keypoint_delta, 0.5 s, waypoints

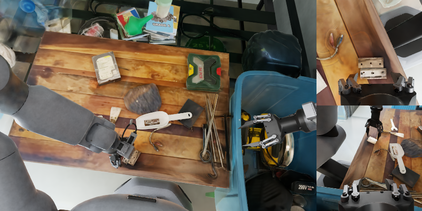R 281 739 160, -70 71 -9, -13 0 99, 57. L -124 932 122, 16 98 -9, -48 0 -88, 79. Camera 946, 0 94 34, 100 0 0

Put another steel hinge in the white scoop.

R500500500501500496500500504 L501502501527499550473499451
